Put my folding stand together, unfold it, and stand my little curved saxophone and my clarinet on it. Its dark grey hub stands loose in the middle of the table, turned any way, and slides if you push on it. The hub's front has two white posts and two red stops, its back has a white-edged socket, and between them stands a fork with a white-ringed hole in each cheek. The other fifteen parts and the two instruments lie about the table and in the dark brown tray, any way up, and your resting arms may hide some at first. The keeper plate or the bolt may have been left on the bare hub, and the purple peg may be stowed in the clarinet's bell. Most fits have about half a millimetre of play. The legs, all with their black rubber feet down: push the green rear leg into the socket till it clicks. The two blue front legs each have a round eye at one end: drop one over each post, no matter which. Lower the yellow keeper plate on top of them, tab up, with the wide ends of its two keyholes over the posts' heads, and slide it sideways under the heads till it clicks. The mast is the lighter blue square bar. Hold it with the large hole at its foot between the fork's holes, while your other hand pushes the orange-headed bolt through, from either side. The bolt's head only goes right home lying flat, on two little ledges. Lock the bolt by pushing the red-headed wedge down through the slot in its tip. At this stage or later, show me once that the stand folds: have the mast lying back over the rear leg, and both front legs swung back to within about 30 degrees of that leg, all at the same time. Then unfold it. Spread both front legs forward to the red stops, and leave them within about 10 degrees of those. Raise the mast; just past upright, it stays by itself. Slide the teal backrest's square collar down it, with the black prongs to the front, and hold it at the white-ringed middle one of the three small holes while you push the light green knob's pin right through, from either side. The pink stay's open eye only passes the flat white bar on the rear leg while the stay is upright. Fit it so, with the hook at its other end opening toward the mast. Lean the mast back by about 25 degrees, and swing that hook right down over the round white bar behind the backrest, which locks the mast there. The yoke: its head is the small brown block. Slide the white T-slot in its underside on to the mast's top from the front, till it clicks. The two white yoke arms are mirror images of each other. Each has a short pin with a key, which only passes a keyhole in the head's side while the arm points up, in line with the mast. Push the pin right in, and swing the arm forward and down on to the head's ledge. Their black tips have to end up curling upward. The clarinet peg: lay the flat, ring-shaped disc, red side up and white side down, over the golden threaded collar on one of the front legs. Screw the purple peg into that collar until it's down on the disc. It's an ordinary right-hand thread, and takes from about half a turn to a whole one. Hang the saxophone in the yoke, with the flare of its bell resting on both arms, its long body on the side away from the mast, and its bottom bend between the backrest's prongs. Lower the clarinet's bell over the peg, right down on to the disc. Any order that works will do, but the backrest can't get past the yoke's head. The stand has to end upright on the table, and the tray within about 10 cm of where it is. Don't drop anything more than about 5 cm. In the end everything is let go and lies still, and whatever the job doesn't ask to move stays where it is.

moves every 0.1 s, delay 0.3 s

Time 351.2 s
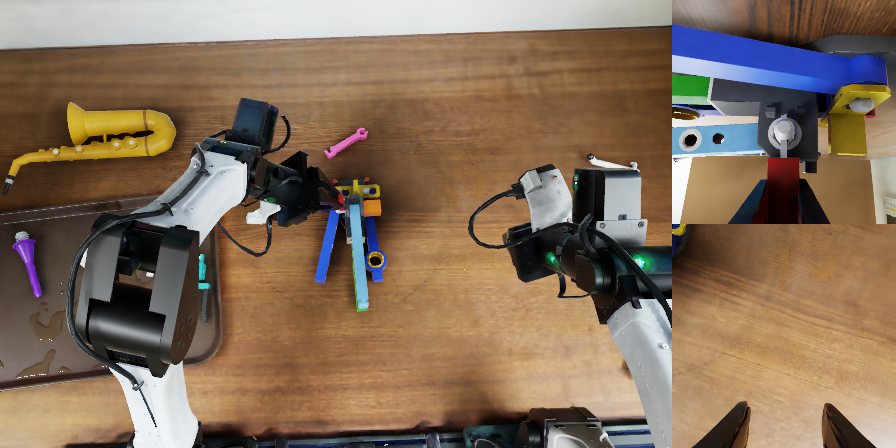C569 R563683314485587548595500531035 L502705337575566505490504599014

L501512499
L501512499
L501512499
L501511499
L501511499
L500508499
L500506499
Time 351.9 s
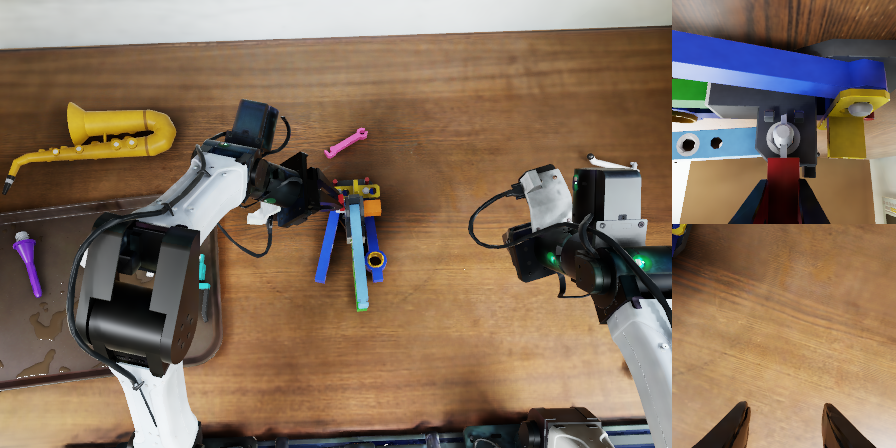C569 R563683314485587548595500531035 L502706337575566505490504599014

L500504499
L500503499
L500503499
L500503499
L500503499
L500503499
L500503499
L500503499
L500503499
L500503499
L500503500500500501514
L499503500500500501513
L499502500500500501509
L504489500501501497500
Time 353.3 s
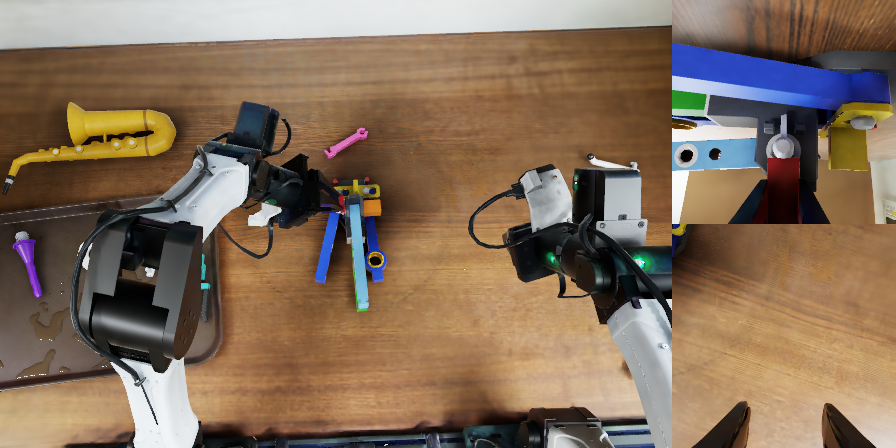C569 R563683314485587548595500531035 L502708337575566504490505599015

L505484501502501496500
L505484502503501495500
L505484502503501495500
L505485501502501496500
L504487501502501497500
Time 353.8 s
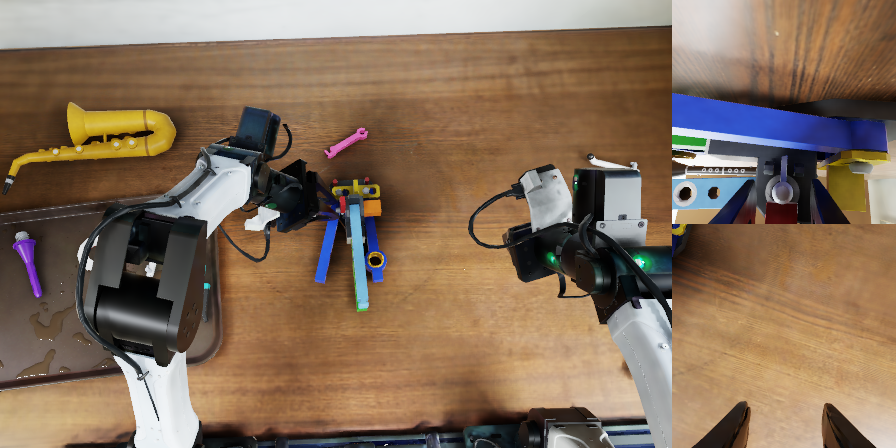C569 R563683314485587548595500531035 L501712336571570504489507599026

L502491502
L501494503
L501497502
L500498502
L500498503
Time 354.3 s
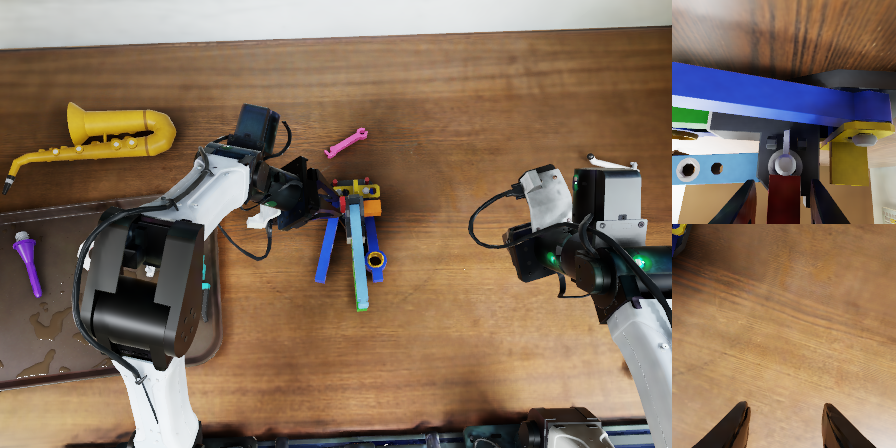C569 R563683314485587548595500531035 L502709336574567504490506599026

L500498502
L500498503
L500498502
L500499502
hold
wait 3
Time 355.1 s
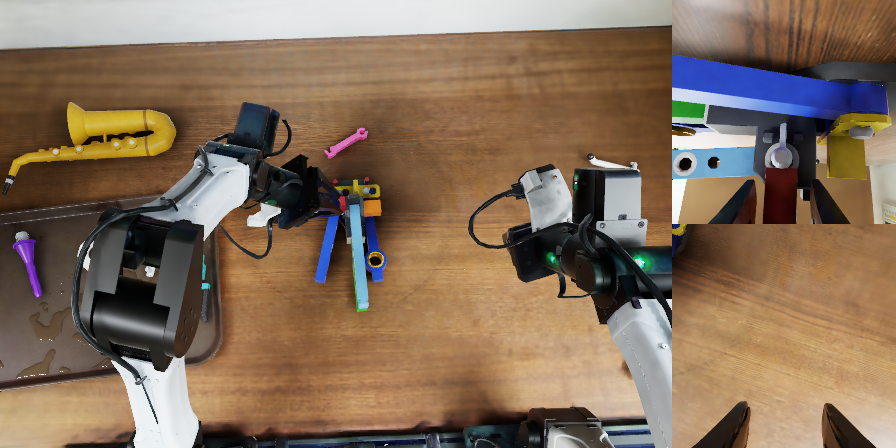C569 R563683314485587548595500531035 L502708337574567504490505599026

R492499497495504500500 L489492500
R484498494490509500500 L478483500
R473501497488512501465 L475480502504501501500
R468503504490515501465 L475480506508503501500
R467507505490516501488 L480484504508505502500
R468511506491517500500 L483490502509508504500
R468513508492517500500 L485493501511510506500
R467515508492516500500 L485495501512511507500
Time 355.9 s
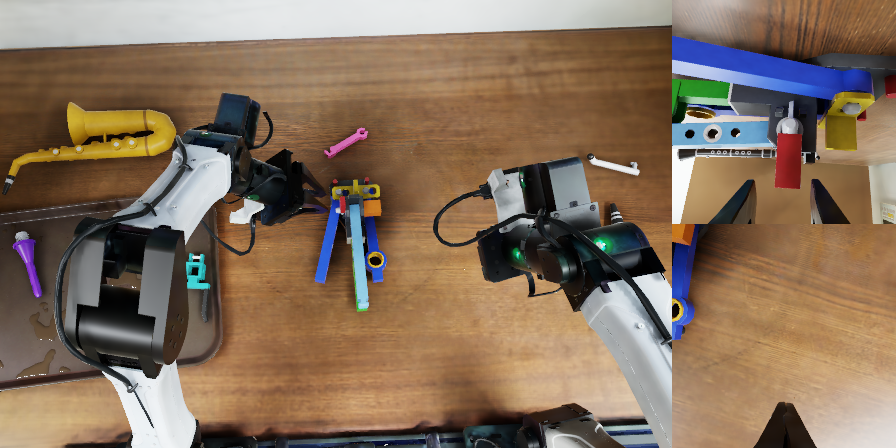C569 R552685311487592536596504526000 L495702335573568503491506599026

R479508508496513500500 L487498502510508506500
R478509509497512501500 L485498502511509507500
R474512511496511501500 L484498500511510508500
R466518512494511501500 L482497500512511509500
R465523511493511501500 L481497501513512509500
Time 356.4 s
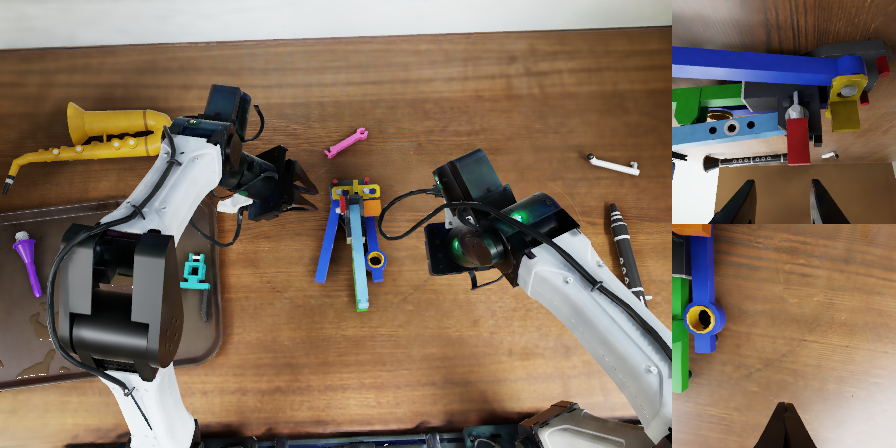C569 R539692311492597525599505512000 L492699334570572500502498600026

R465524511494512501500 L481497500513512510500
R466524511494512501500 L481498500513512510500
R469528510492513501500 L480498498513513511500
R471531509491513502500 L478497498514514512500
R476526507492511503500 L480499499512512510500
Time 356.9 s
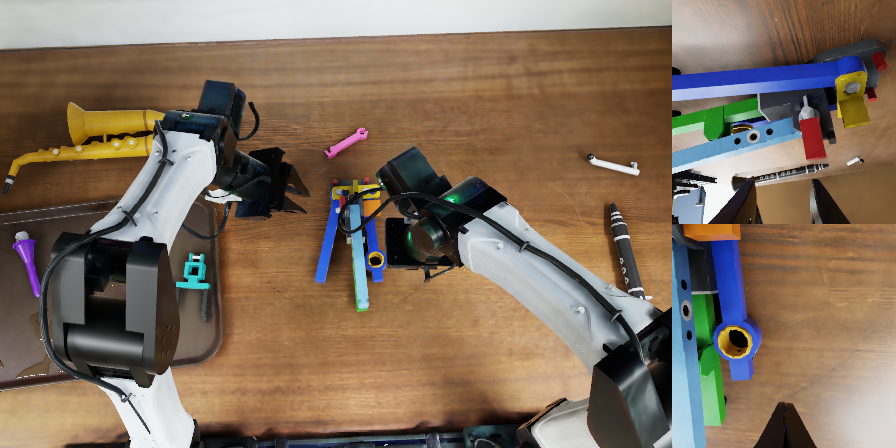C569 R526702313495599516600505502000 L488697332564577499517487598026

R484515504495507503500 L478498498513514511500
R489504504499504503500 L476499495514516512500
R491499505500502502500 L474498493515518514500
R492499505 L473499491516518515500
R493499504 L472503488514519516500
